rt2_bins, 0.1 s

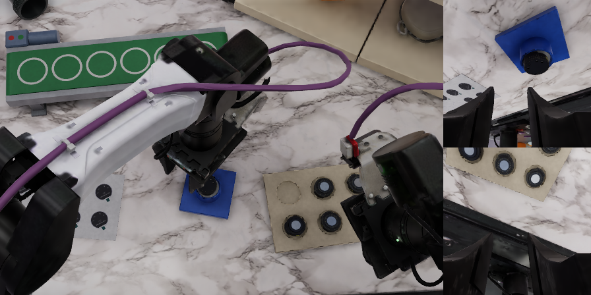R 172 -197 117, 28 17 -94, 51 -86 0, 43. L 277 68 67, -2 2 -100, -60 -80 0, 37. Camera 23 18 853, 35 0 -94, 3 -100 1

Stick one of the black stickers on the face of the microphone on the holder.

0 128 128 128 128 128 128 124 127 138 125 128 129 138 146
